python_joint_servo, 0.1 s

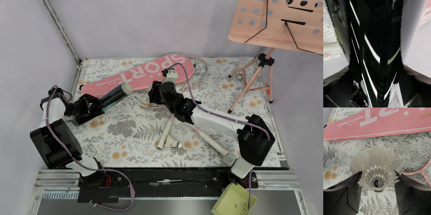R joints 50 96 70 1 21 33, 346 55 207, 82 44 -37, 29 -88 -38, 46. L joints 29 88 61 -53 38 -81, 312 330 136, 42 -47 -77, 90 35 27, 66. Camera -175 -1 955, 51 3 -86, 1 -100 -3
right.servo_j([0.875, 1.668, 1.225, 0.025, 0.371, 0.578])
right.gripper.move(0.046)
left.servo_j([0.506, 1.538, 1.063, -0.921, 0.663, -1.413])
left.gripper.move(0.066)

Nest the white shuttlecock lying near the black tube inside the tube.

right.servo_j([0.923, 1.663, 1.243, 0.189, 0.540, 0.766])
right.gripper.move(0.028)
left.gripper.move(0.025)
